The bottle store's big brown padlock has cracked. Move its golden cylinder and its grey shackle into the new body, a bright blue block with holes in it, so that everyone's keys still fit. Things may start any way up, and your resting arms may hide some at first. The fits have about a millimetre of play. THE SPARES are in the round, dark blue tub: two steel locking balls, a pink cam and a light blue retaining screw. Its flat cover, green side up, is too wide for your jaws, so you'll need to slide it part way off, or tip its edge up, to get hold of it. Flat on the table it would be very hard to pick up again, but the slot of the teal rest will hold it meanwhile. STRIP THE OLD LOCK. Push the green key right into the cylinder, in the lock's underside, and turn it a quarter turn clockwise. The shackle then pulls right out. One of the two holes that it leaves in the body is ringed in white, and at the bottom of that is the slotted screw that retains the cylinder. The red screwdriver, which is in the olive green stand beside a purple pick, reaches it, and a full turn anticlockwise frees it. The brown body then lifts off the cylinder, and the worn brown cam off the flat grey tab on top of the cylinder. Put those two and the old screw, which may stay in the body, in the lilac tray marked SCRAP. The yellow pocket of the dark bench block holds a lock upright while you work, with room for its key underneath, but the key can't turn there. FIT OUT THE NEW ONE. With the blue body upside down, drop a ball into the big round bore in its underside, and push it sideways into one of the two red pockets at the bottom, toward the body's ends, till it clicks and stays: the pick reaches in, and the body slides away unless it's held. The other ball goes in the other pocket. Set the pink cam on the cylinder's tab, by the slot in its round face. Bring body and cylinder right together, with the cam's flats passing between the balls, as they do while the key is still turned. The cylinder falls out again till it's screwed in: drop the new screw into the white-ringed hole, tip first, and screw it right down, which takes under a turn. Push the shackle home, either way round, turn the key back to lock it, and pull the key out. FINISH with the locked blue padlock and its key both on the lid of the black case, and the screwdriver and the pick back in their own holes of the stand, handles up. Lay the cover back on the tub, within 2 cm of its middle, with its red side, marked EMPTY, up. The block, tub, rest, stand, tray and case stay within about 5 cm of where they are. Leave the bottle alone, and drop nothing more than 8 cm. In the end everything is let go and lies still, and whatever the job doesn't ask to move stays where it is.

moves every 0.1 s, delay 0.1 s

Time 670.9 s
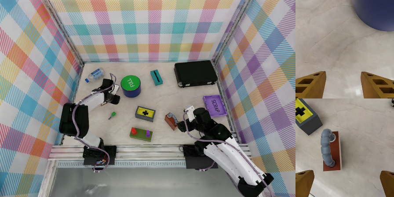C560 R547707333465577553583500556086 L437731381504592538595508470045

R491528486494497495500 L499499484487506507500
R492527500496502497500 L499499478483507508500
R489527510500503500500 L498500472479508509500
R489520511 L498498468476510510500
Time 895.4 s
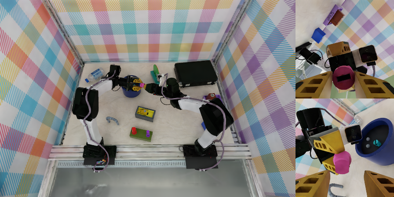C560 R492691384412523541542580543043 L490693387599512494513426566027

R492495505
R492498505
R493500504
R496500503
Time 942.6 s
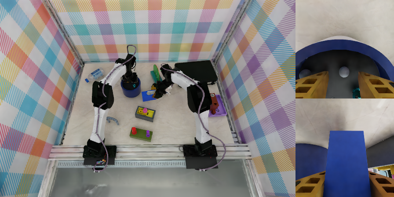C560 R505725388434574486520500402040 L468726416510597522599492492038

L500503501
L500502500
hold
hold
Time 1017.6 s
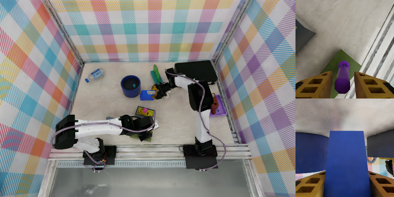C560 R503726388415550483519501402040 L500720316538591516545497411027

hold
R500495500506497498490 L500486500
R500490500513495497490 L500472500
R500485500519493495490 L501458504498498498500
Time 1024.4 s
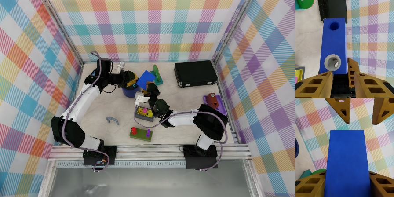C560 R492676376468487594536407500040 L484665378588538528541409494028

R512492500503507507490
R511494500503506506490
R509494500502504506490
R506496500502502504490
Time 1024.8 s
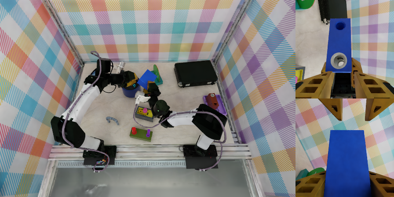C560 R494674376474484595540409496040 L484665378588538528541409494028

R503498499
hold
hold
R499502500
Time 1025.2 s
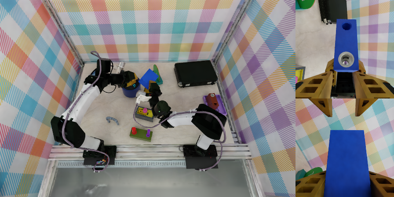C560 R495673376475482595543410494040 L484665378588538528541409494028

R499502500
R498502500
R498501500
R498501500
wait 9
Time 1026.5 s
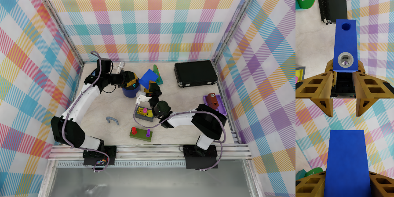C560 R495673376475482595543410494040 L484665378588538528541409494028

hold
hold
L500500500500500500540
L500500500500500500540
L500500500500500500540
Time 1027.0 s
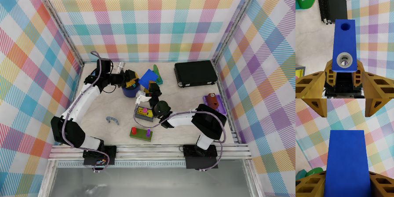C560 R495674376474482595542409494040 L484665378588538528541409494067

L500500500500500500526
L500500500500500500516
hold
hold
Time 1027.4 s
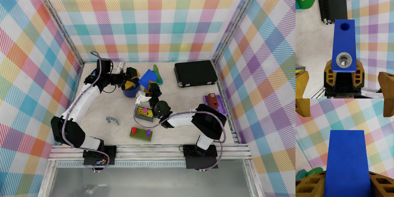C560 R495674376474482595542409494040 L484665378588538528541409494092

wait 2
L508503500501501500500
L517506500501502501500
L522509502
L523509505
L518506507
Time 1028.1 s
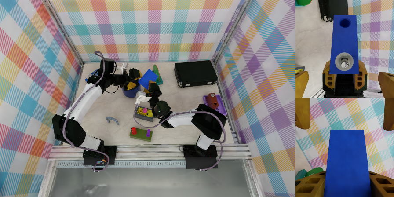C560 R495674376474482595542409494040 L489668377588540526543410494092

L512504507502499498500
L511503506502499498500
L511504506
L512507505
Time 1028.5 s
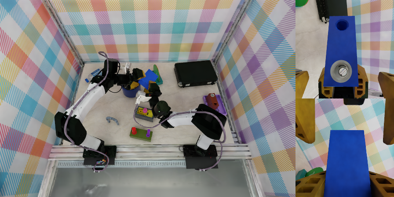C560 R495674376474482595542409494040 L492668379588539527542410492092

L511508504
L511507504
L509506504
L507506503
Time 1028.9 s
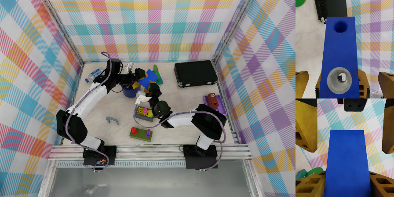C560 R495674376474482595542409494040 L495669380588539527542410492092

L505505502
L504504501
L504504501
L503504501
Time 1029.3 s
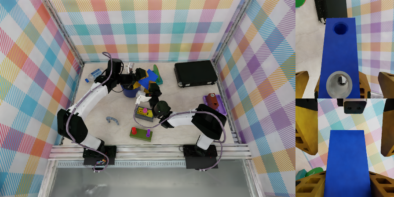C560 R495674376474482595542409494040 L495669380588538527542409492092

L502505500
L501506500
L501505499
L500502500
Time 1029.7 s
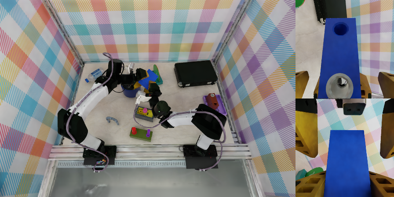C560 R495674376474482595542409494040 L496670380588538527541409492092

L500501500
hold
hold
L500501500500500500460
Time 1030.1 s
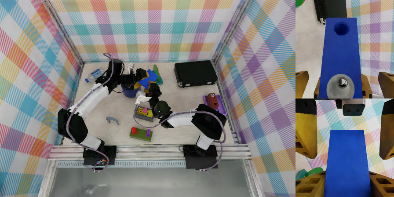C560 R495674376474482595542409494040 L496670380588538527541409492092

L500501500500500500460
L500500500500500500460
L500500500500500500460
L500500500500500500460
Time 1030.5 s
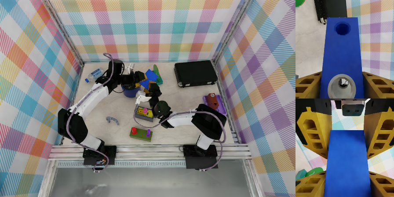C560 R495674376474482595542409494040 L496671380588538527541409493040

L500499499500500500461
L500499499500500500461
L500499500500500500461
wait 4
R500500500500500500530
R500500500500500500530
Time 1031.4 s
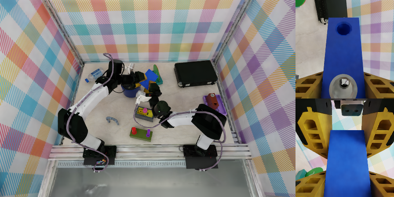C560 R495674376474482595542409494042 L496671380588538527541409493040

R500500500500500500527
R500502500 L500495499
R500504500 L501492498503501498490
R500504500 L501492498503501498490
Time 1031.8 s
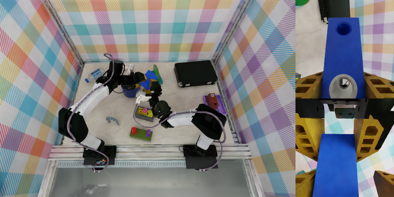C560 R495673376474481595543410494069 L496673381587540527543410495040

R504506487 L501492498503501498490
R508509474 L501491499503501498490
R513513461497501499500 L501491499503501498490
R520513457496503500500 L501491499503501498490
R522507469497505502500 L501491499503501498490
R522511478490505504500 L501492498502501498490
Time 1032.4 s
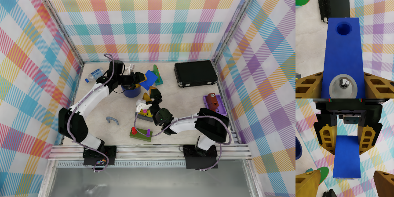C560 R495676362469483594543410498069 L496673381587540528543410495040

R520517482483505505500 L500493498
R518525479477504506500 L500497495505505501490
R516536478473503504500 L500501493508508503490
R514546478471503502500 L499505491512513506490
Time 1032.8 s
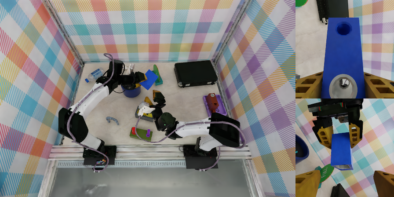C560 R498674355470493595555417511069 L496672380588539527542410491040

R513549477470503501500 L498510488515516508490
R513544474471504502500 L497513487516519509490
R514540471472504504500 L497515487517520510490
R517538467473505504500 L496516488517521510490
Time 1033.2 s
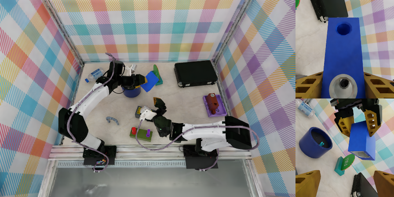C560 R497682346465517592559428536069 L497674376589541519545416469040

R519538464473505503500 L497516489517521510490
R521536462474506502500 L497516490516521509490
R522533462476507501500 L497518491515520508490
R522527472482507499500 L497517493510516507490
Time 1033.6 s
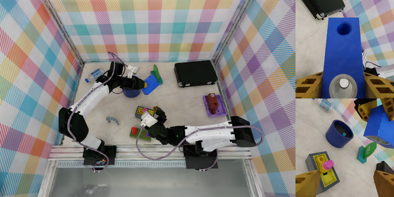C560 R497690333461538584564446554069 L496676372589545511543428445040

R522525476485507498500 L496517492510516507490
R521524477486506497500 L496516492511517507490
R518519483490505496500 L496516490513520507490
R516514492495505494500 L495517489513521507490
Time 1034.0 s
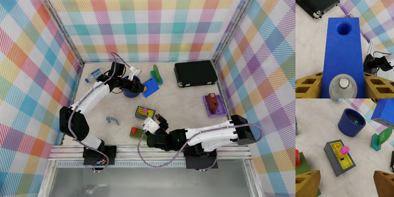C560 R499694324460549577567459561069 L496679369587548506537441428040

R516511501499505493500 L495518487513522507490
R514508502501503493500 L494518486513522507490
R512506503502502493500 L494519485512522507490
R512505503503502493500 L494519484512522507490
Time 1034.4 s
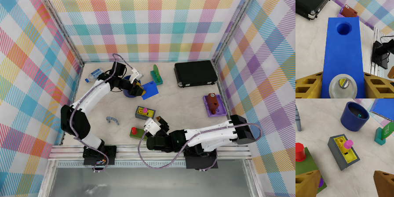C560 R500696324462552576568460561069 L495681366585553500525459412040

R511504503503502494500 L493520484511522507490
R509502503503502495500 L492521484511522508490
R506501503503501496500 L492522484510522508490
R504500502503501498500 L491524483510522509490
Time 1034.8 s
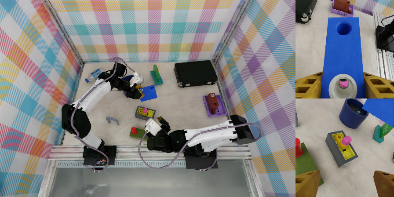C560 R502697324465553577567457560069 L493684363582557494508478403040

R502499502 L491527482510523510490
L490529481509523511490
L489531481508523511490
L488531481507522511490
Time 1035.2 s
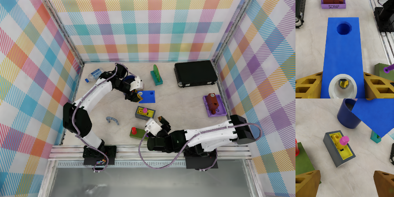C560 R503696325466552578567456559069 L492689359576564489489496401040

L490526483502517509490
L491526484497512508490
L492527485493508507490
L492529485490505507490
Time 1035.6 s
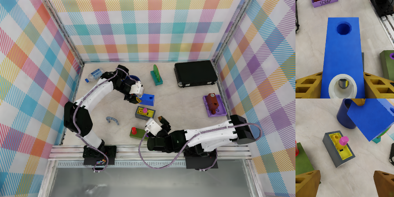C560 R503696325466552578568455559069 L490692358573568488476509403040

L492530485489504507490
L493531485488503507490
L494530487489502507490
L494530488489502506490
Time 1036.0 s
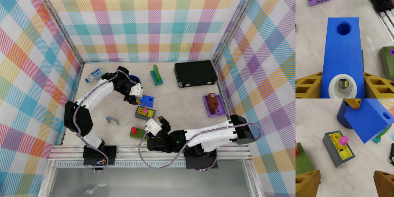C560 R503696325466552578567455559069 L490695357571569487474508404040

L494526488489502506490
L494523488489502506490
L494521488489501506490
L494520488488501506490
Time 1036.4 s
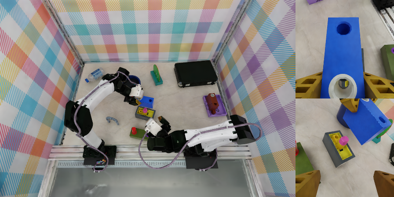C560 R503697325466552578567455559069 L490697357571569487473509404040

L494520487488501506490
L494520487488501506490
L494518487488501505490
L494512487490501504490
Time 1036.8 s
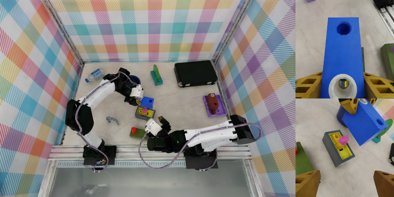C560 R503697325466552578567455559069 L490700357570570484472506404040

L495506488493501503490
L496502490495500502490
L497501493496500501490
L498500496
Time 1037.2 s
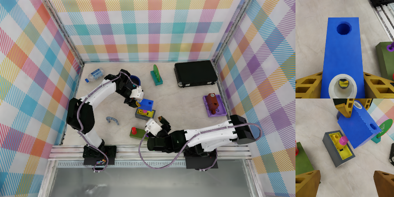C560 R503697325466552578567455559069 L489702355568571480472499404040

L500498498
L500498500
L501498501
L501498501
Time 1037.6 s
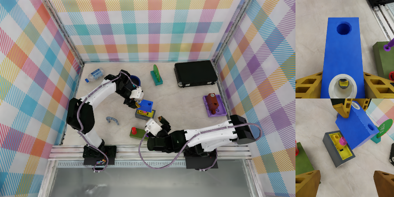C560 R503697325466552578567455559069 L488702354567571478472498404040

L501498501
L501498501
L501498501
L501498501
L501498501
L501498501
L501501500
L502504499501501499490
L502506499
L503509498
L503510498
L504509498503502499490
L504506499503501499490
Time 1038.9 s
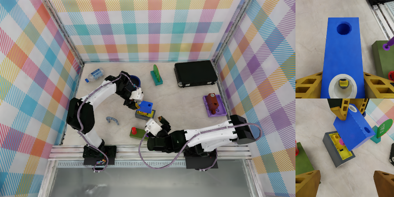C560 R503697325466552578567455559069 L488705353567571477471496404040

L504503500503501499490
L503501501
L503500501
L502500500
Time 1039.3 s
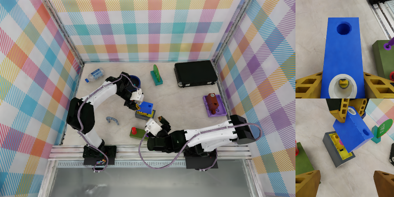C560 R503697325466552578567455559069 L488706353567571478471497404040

L502500500
hold
hold
hold
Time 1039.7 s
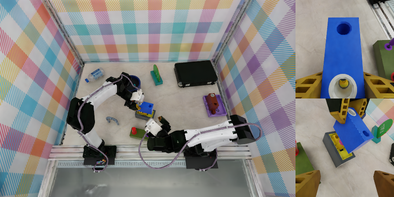C560 R503697325466552578567455559069 L489706353567571478470498405040

hold
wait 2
L501499500501499501490
L502500500502499502490
hold
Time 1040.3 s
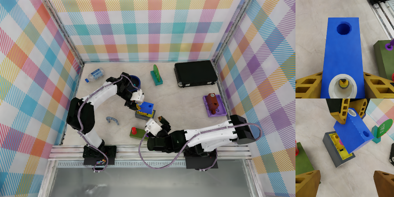C560 R503697325466552578567455559069 L490706353567571478470499405040

L500500502
L498500503501498502490
L497501503
L498500503
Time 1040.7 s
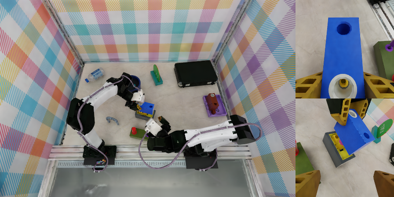C560 R503697325466552578567455559069 L490706352566572479470499405040

L498500502
L499500502
hold
hold
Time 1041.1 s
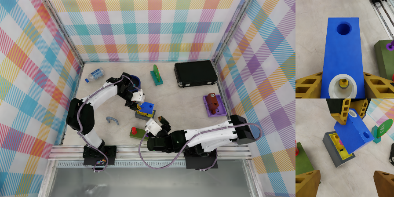C560 R503697325466552578567455559069 L490707353566572480471499404040

hold
hold
hold
hold
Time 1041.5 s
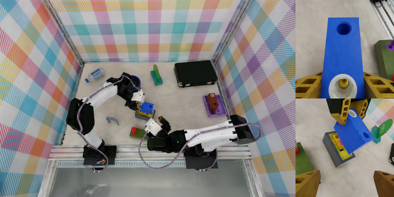C560 R503697325466552578567455559069 L490707353566572480471499404040

L500504500
L500509501
L500514500
L500517500
L500519500
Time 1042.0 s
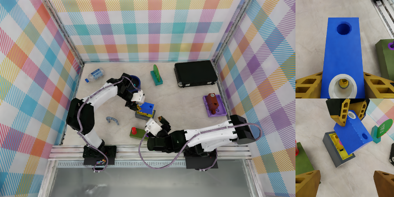C560 R503697325466552578567455559069 L490709353566572480471500404040

L500521501
L500523502
L500524502
L500522502
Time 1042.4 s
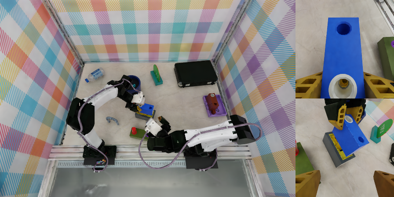C560 R503697325466552578567455559069 L490712353567572481471502404040

L499522502
L499522502
L499523501497500501490
L499524502497500501490
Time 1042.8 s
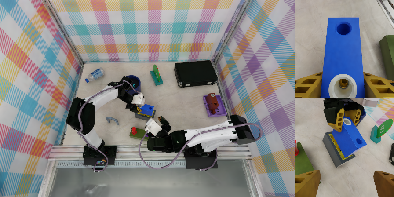C560 R503697325466552578567455559069 L490715353567572482471503404040

L499524502497500501490
L499523502497500501490
L499520501497500501490
L499517501497500501490
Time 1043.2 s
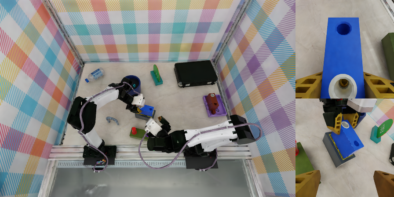C560 R503697325466552578567455559069 L490717353567572482471503404040

L499515501497500501490
L499515500497500501490
L499515500497500501490
L499514500497500501490
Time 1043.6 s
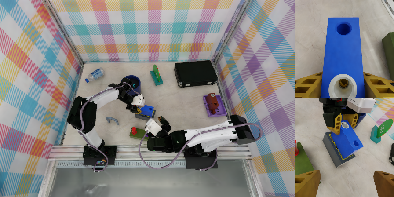C560 R503697325466552578567455559069 L489718354568571482472502404040

L500513500
L500511500
L500511500
L500511500
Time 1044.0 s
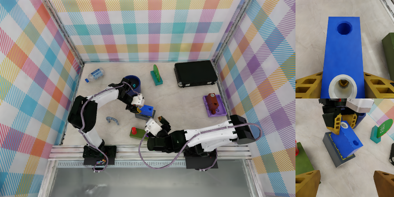C560 R503697325466552578567455559069 L489718354568571481472501404040

L500511500
L500511500
L500511500
L500511500500501503490
L500511500
L500511500
L500511500
L499508500500501503490
L499504500500501504490
L498501500500501504490
L498498501500501505490
L498498501500501505490
L499498502500501504490
